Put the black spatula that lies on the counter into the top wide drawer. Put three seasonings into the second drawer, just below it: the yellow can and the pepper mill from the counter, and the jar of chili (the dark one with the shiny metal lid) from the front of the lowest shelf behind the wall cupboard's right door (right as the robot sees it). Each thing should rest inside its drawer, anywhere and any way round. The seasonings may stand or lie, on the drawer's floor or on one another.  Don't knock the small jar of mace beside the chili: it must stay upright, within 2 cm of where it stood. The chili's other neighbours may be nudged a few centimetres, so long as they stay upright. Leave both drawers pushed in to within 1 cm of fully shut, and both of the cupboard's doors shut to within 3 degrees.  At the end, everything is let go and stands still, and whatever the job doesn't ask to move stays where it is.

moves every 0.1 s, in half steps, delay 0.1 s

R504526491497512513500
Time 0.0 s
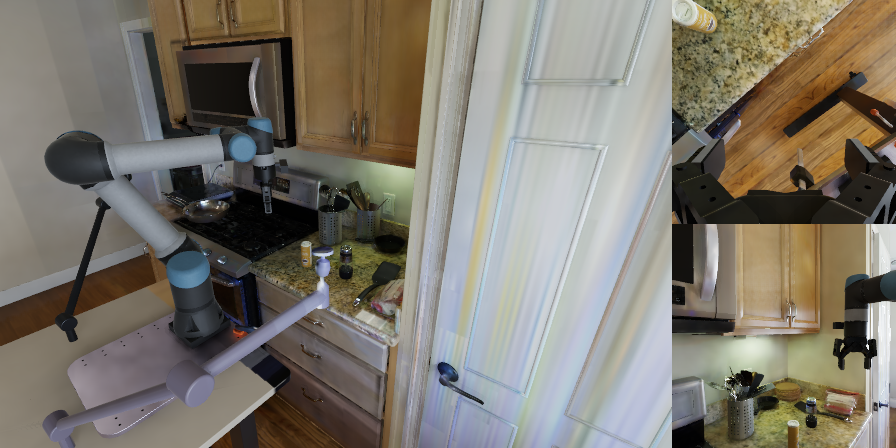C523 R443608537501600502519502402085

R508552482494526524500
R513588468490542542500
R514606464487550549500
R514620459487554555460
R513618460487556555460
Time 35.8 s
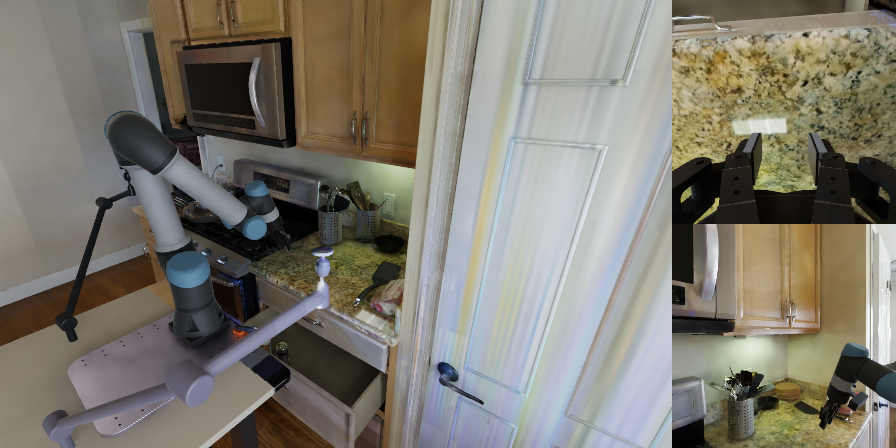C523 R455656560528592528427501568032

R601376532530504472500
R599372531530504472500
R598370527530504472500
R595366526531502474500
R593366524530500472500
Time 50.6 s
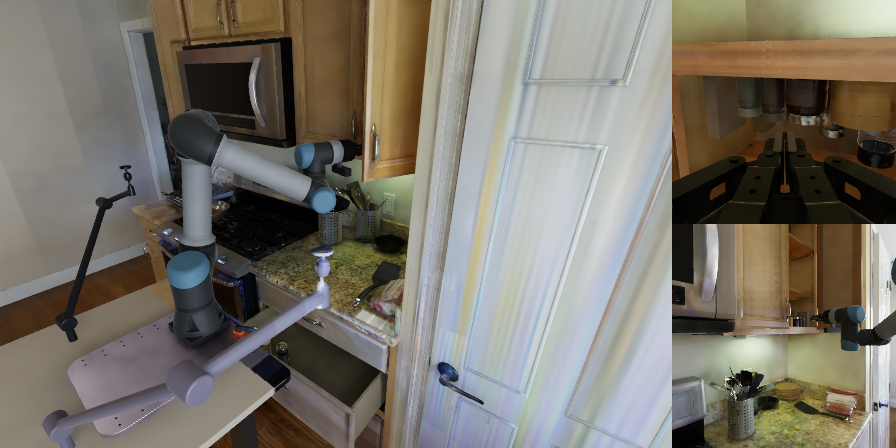C523 R545557564586500552448500586001

R540514570500502500540
R517506535500500500540
R506502517500500500540
R497500505500500500538
R499502504500500500526
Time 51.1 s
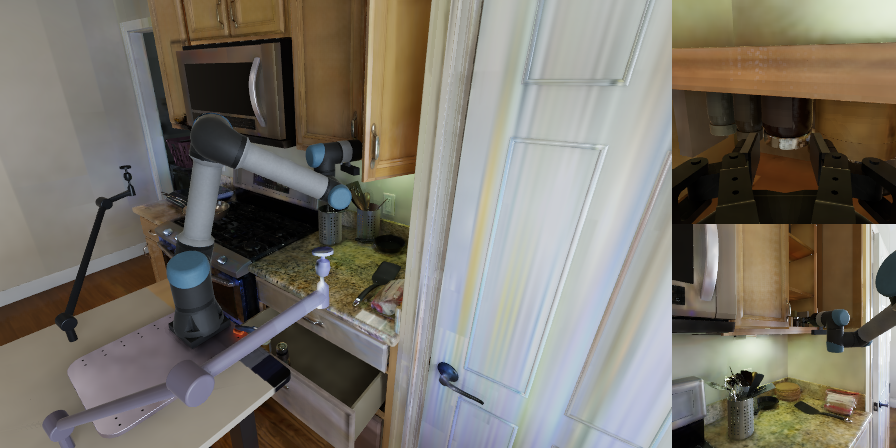C523 R550559572586500551449500586049

R499502502500500500514
hold
hold
hold
R518500514
R538500528
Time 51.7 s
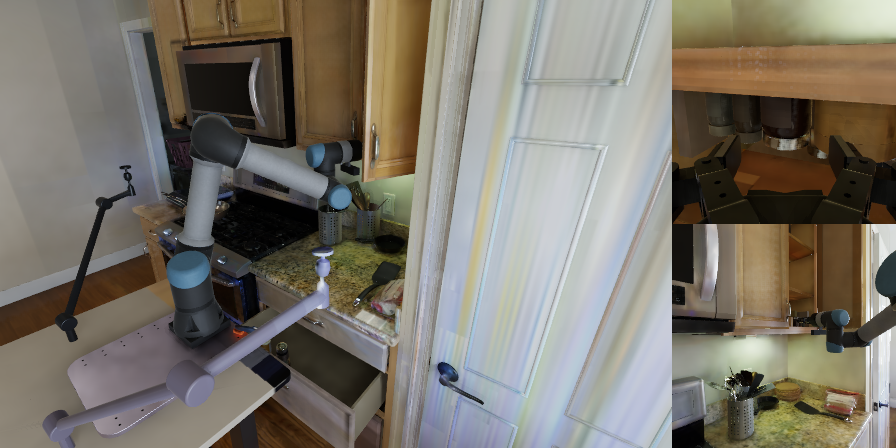C523 R550559573586500551449500586063

R552498534500502500500
R549500531
R542500527
R536502522
R534502520
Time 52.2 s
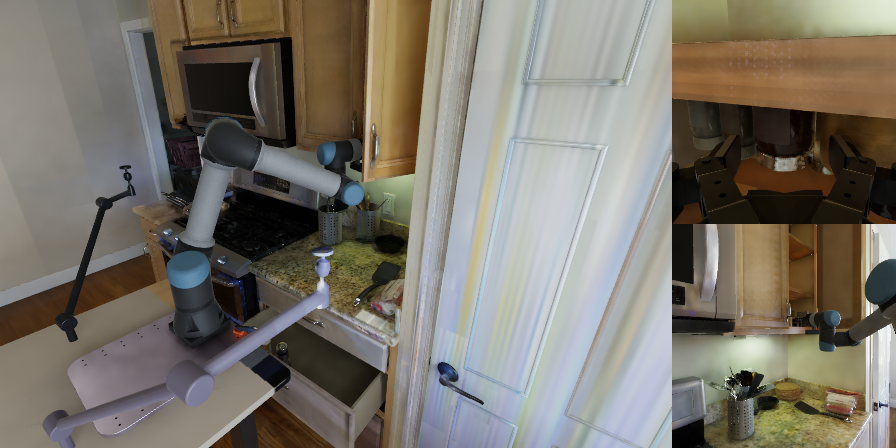C523 R561559580587500550450500587063

R536502520
R534502520
R534500520
R532502519
R532502519
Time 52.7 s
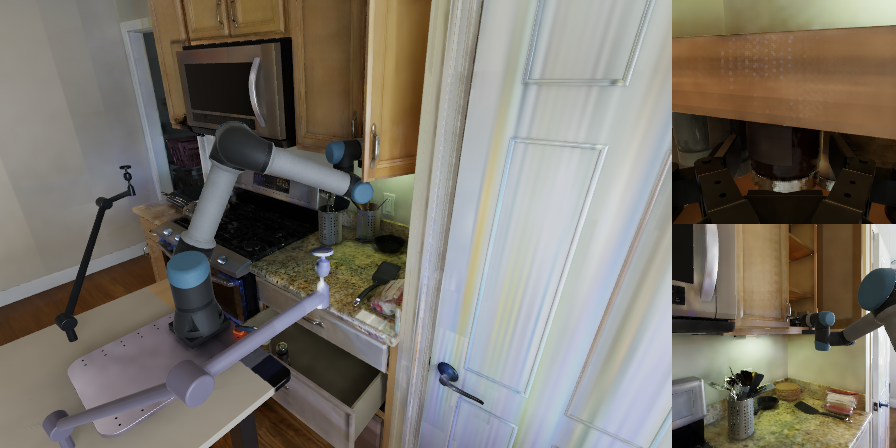C523 R567558584587500550450500587063

R519502512
R510502506
hold
hold
hold
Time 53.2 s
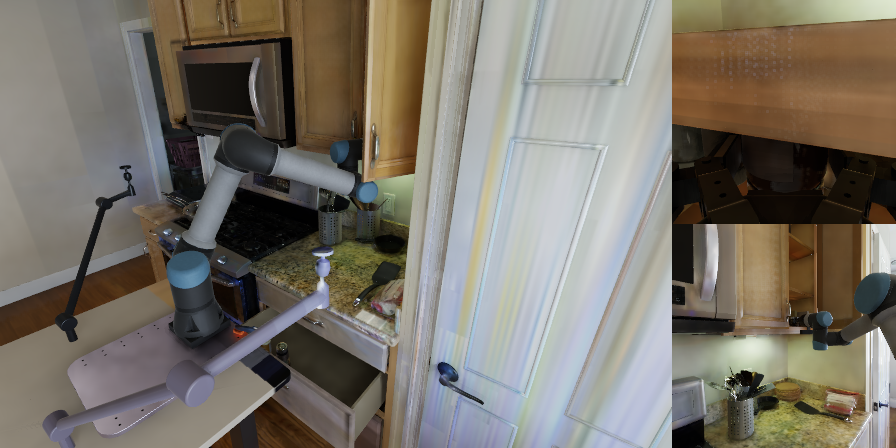C523 R571559585587500550450500587063

hold
R500500500500502500460
R498500500500502500460
R498500500500500500460
R500500500500500500460
R500500498500500500460
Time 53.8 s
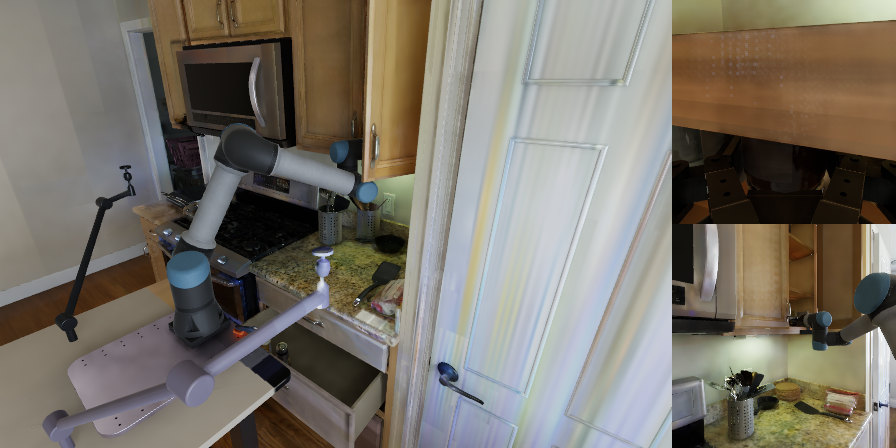C523 R570559586587500550450500587055

R500500498500502500460
hold
hold
hold
hold
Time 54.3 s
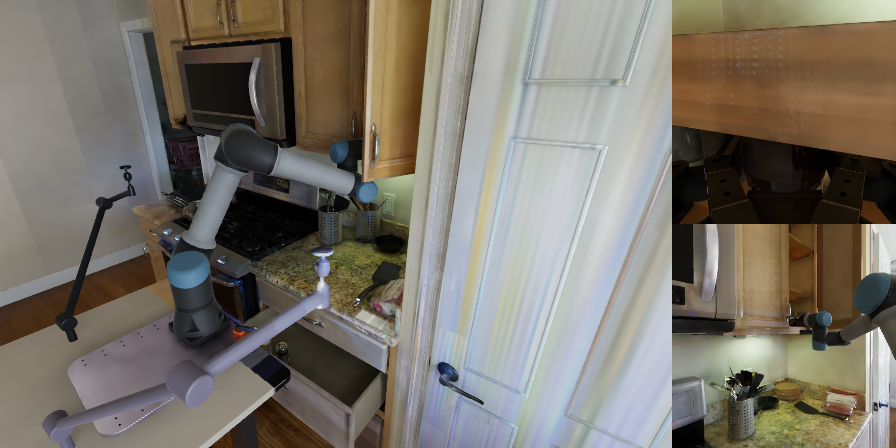C523 R570559585587500549451500587055

R493482496
R485462491
R464460478
R449472470
R422486454
R406486445
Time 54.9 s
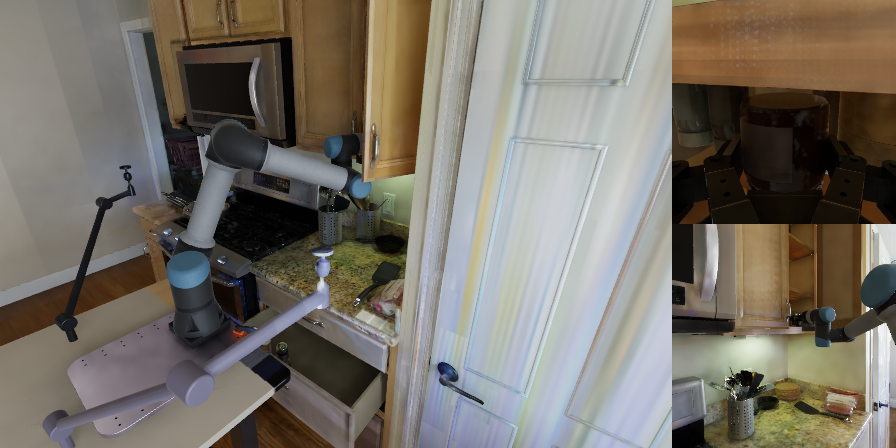C523 R562554581587501549451500587055

R407498441498498500490
R418506446497498503490
R445538452492496510490
R458560455489494513490
R476598454483492521490
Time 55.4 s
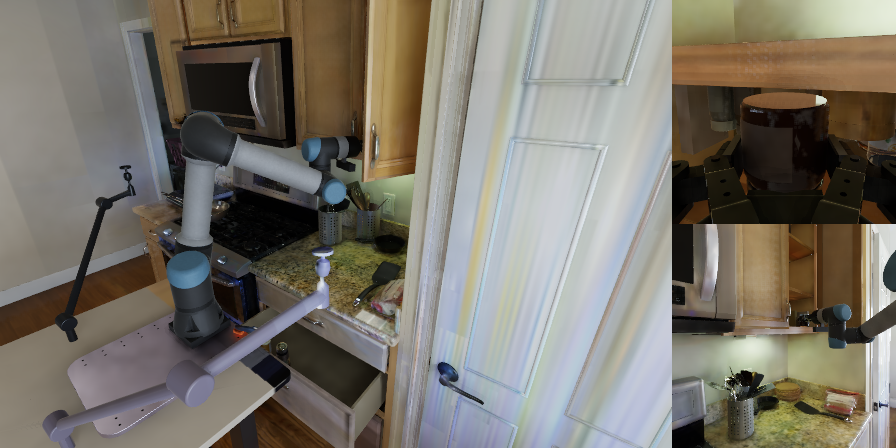C523 R546559571586506551449500586055

R480620452480490526490
R483638451477488531490
R483642449477488531490
R483642449477488531490
R483642449477488531490
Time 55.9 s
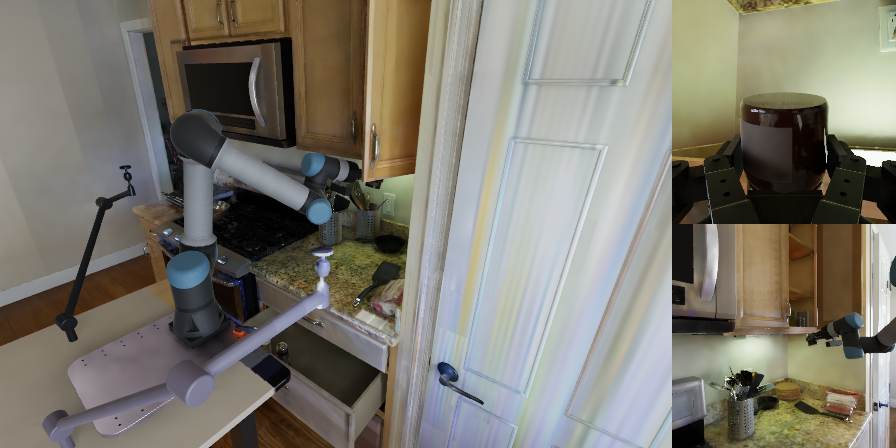C523 R541593559575537555440502580055

R483640449477488531490
R480642447475488531490
R477640440475488531490
R472640437473488532490
R463634429473490532490
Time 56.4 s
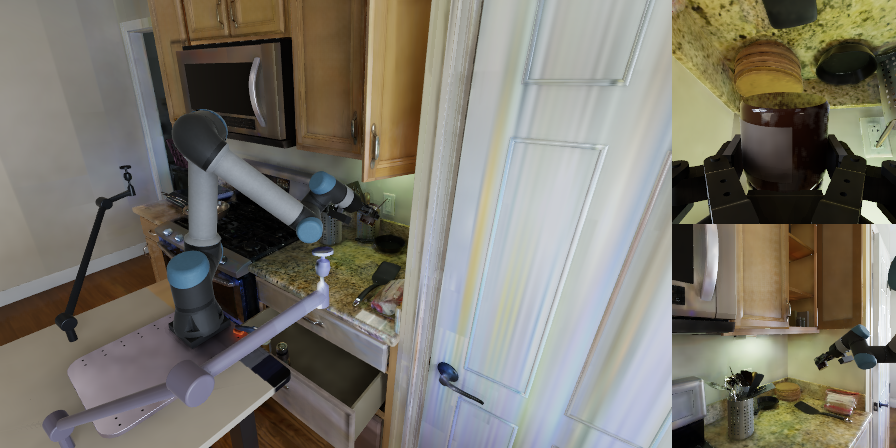C523 R536625546557564551432501573055

R456632424470490530490
R447624414470490530490
R445616411470490530490
R437608405470492530490
R434600401470492528490
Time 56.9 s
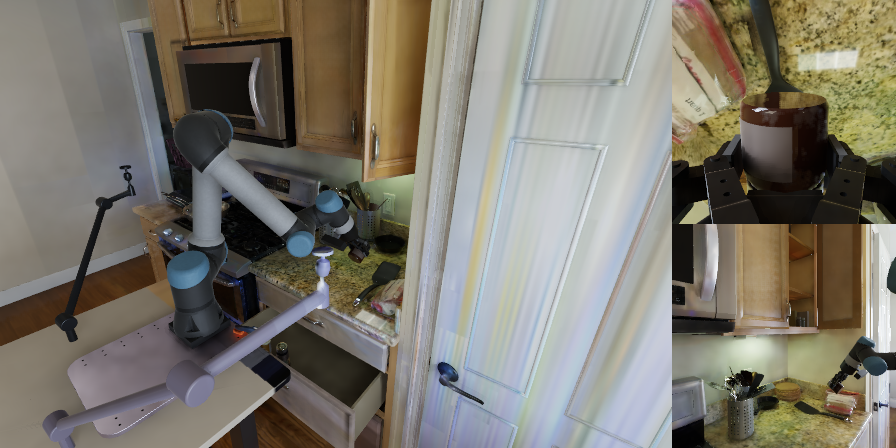C523 R525651530536585539427500568055

R431598398469492526490
R432596395469492526490
R438598394471494524490
R444600390473494523490
R455598394476496518490
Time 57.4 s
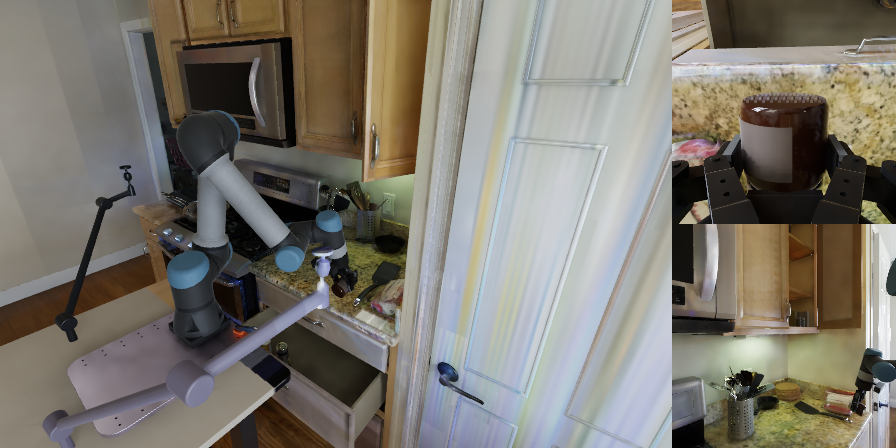C523 R510674507515597519423500563055

R461594396480498518490
R473574418485500512490
R481558435490500509490
R494530467
R498514484
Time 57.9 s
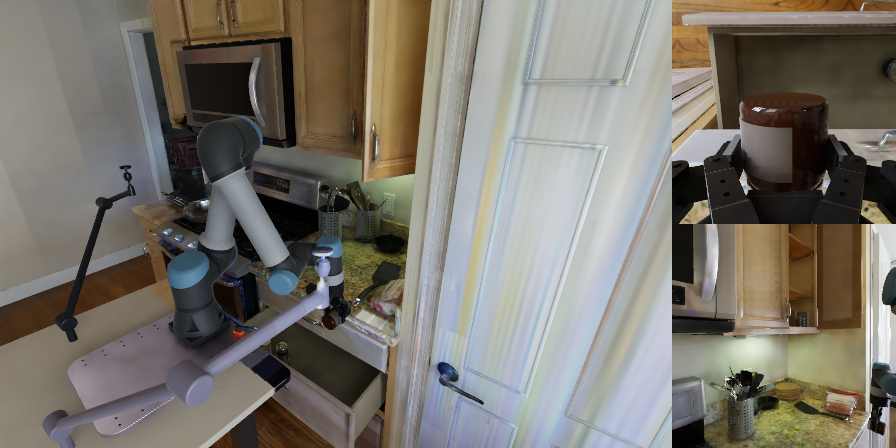C523 R502692487504600506422500562055

hold
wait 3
R502528501
R505558503
R505606505
R506632507
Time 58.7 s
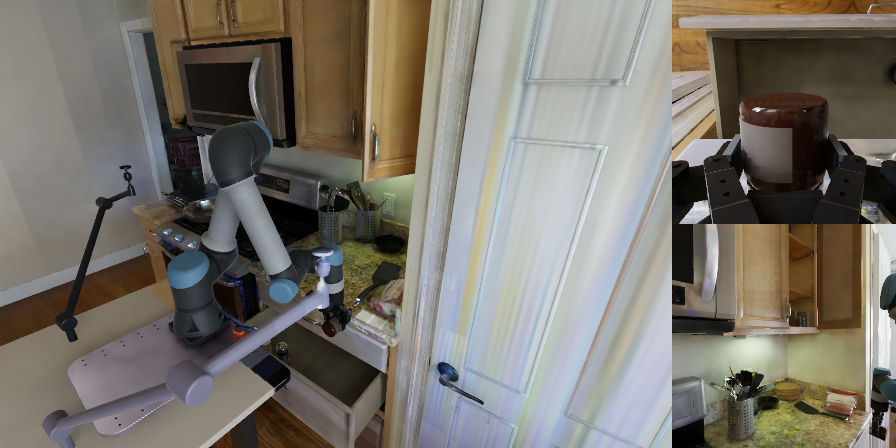C523 R503701487504600506422500562055

R504652509
R507654511
R507654511
R509656510
R509654510
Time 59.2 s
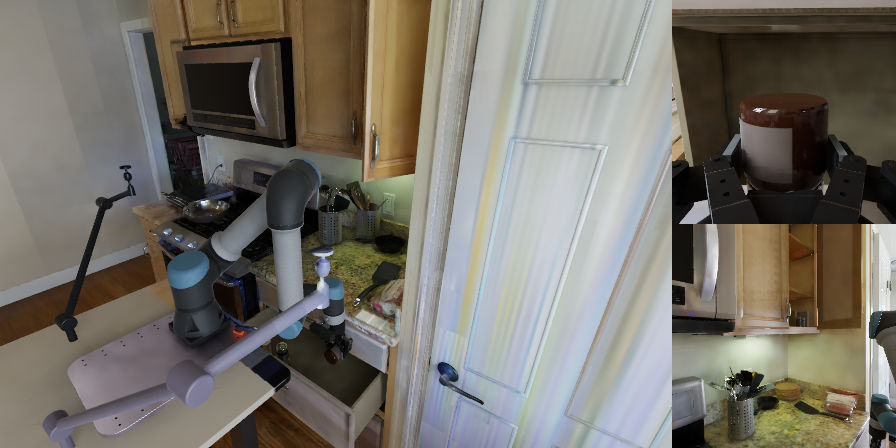C523 R504733489504600506422500562055

R509656510
R507656511
R507656511
R507648511
R507640511
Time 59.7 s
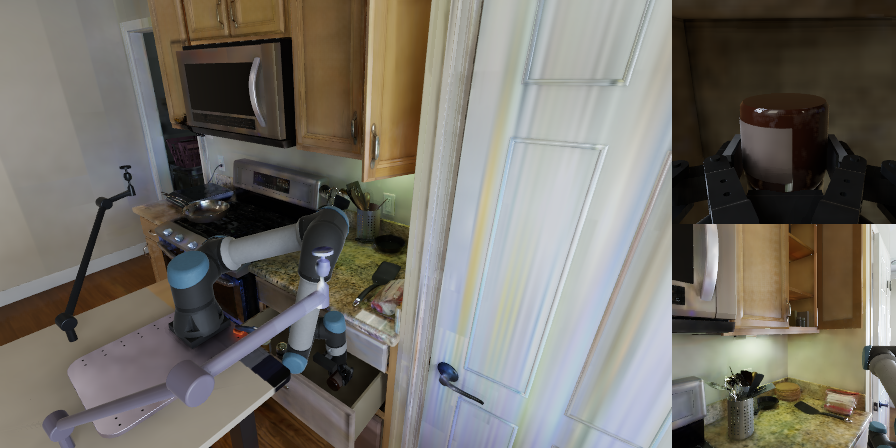C523 R506772491504600506422500562055

R504606509
R504578507
R503548505
R501538504
R500520502
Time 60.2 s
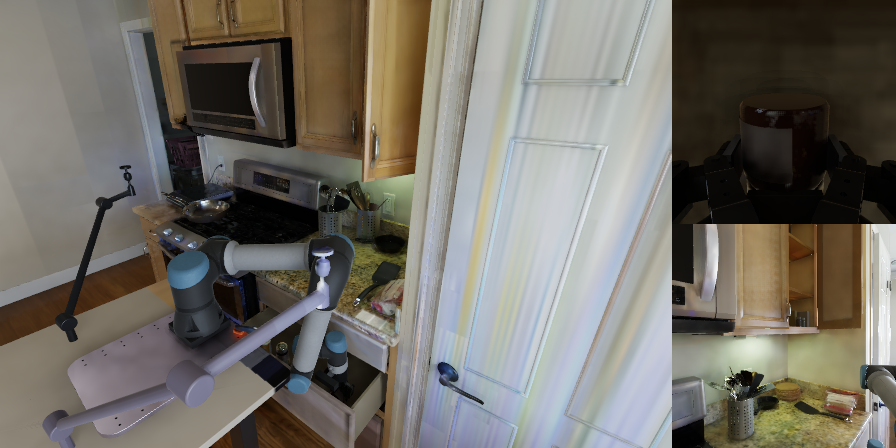C523 R507789492504600506422500562055

R500508502
hold
hold
R500500502500500500514
R500500502500500500511
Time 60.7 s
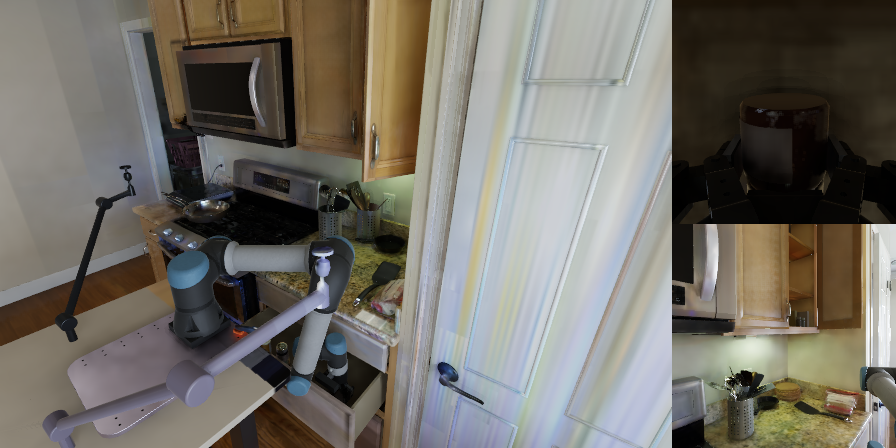C523 R507790492504600506422500562055

R500500502500500500511
R500500502500500500508
hold
hold
hold
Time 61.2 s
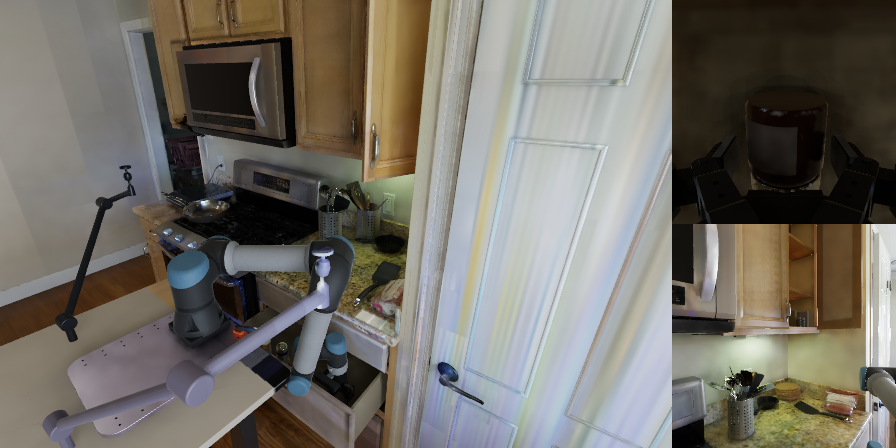C523 R507790492504600506422500562066

R500470498
R497438497
R496390493
R496364491
R495346479506490507500
R492344467512478514500
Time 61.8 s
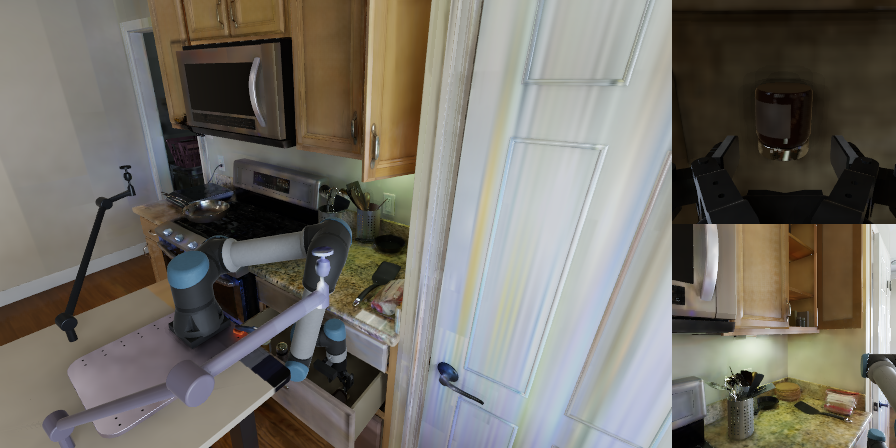C523 R505771491503600506421499562066

R490348451518466522500
R488354445521462526500
R485382434521474528460
R479406427518488529460
R473446410512516532460
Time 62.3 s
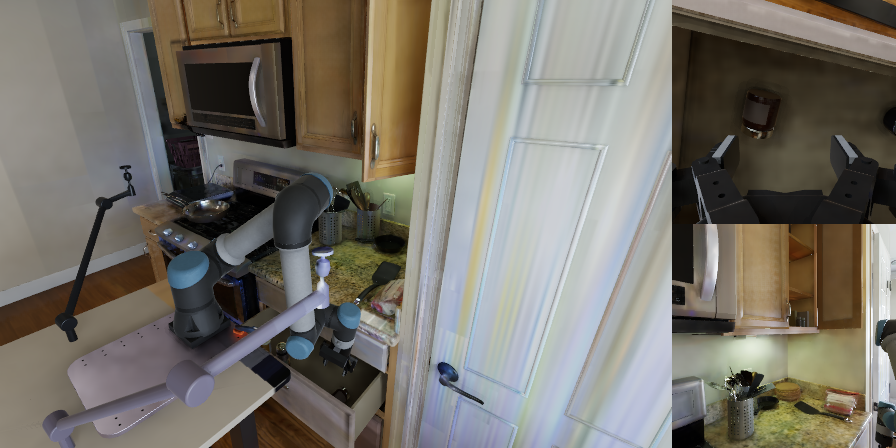C523 R502740480481596519412475541058

R468468399507534535460
R461500388503556538464
R459512387500562539475
R459530409511560534488
R461538436524552529500
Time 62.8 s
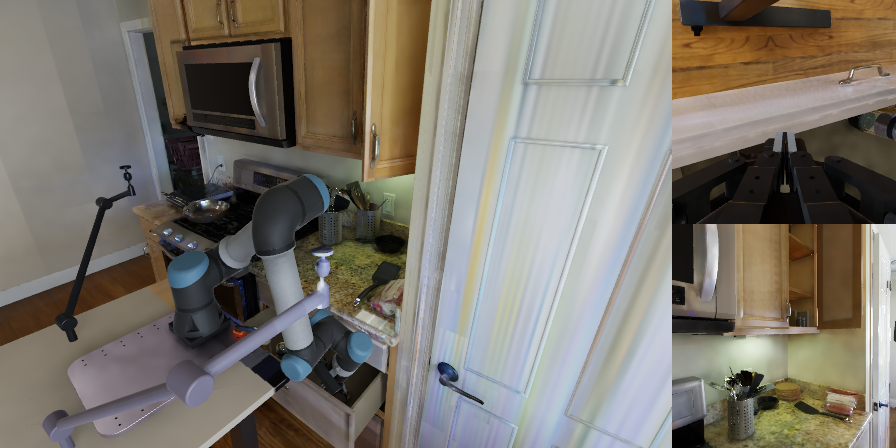C523 R493737457463587534441450564001

R461554477548544517500
R461562500561538512500
R462566522567532504499
R466564529566528502499
R480546536543518499499
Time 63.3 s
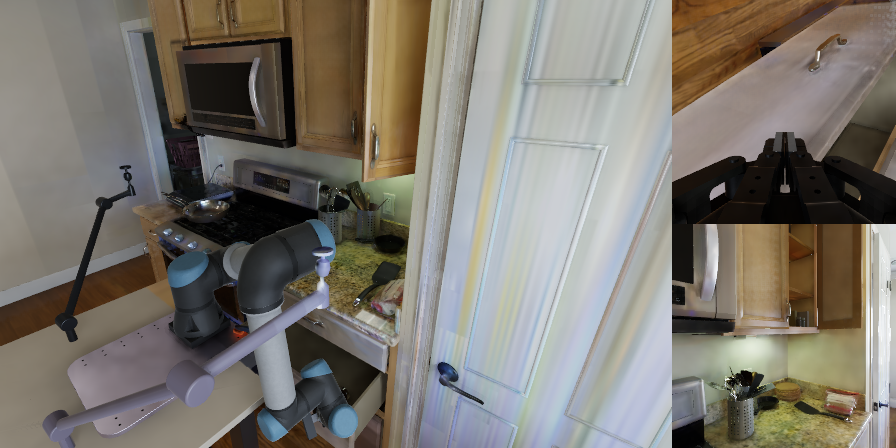C523 R484751455471556578469418548001

R493528537522508498499
R505508530
R509504520
R512502515
R513502517
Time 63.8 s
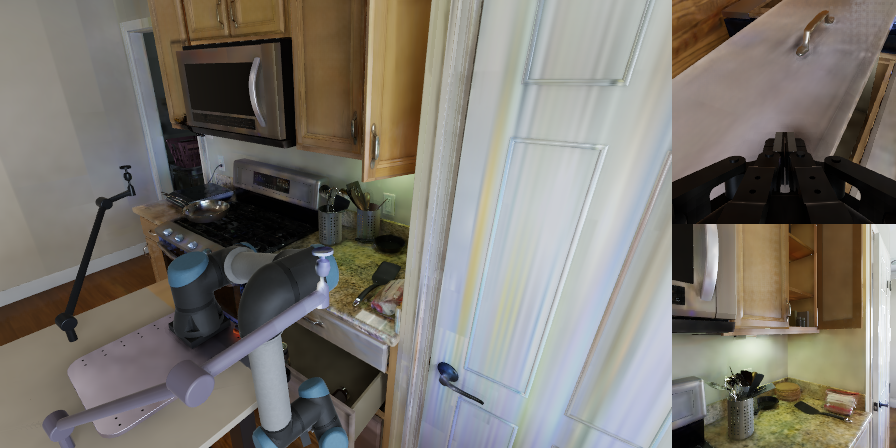C523 R484754461474548584470414540001

R519500526507500502499
R524500531512500505499
R537500548521498509499
R544500559523496511499
R559498578533494514499
